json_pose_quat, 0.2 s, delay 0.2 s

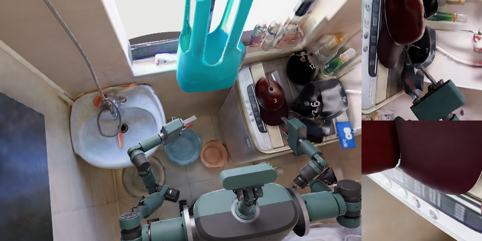R 346 -334 950, 71 7 -70, -69 -13 -71, 55. L 411 105 1051, 35 -91 -23, 11 -20 97, 60. Camera 158 193 2127, 24 -4 -97, -17 -99 0
{"right": {"position": [0.346, -0.334, 0.950], "rotation": [0.277, -0.702, 0.598, -0.270], "gripper": 0.055}, "left": {"position": [0.411, 0.105, 1.051], "rotation": [0.612, 0.768, 0.156, 0.106], "gripper": 0.060}}

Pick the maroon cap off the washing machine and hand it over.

{"right": {"position": [0.349, -0.334, 0.909], "rotation": [0.274, -0.700, 0.601, -0.272]}, "left": {"gripper": 0.059}}
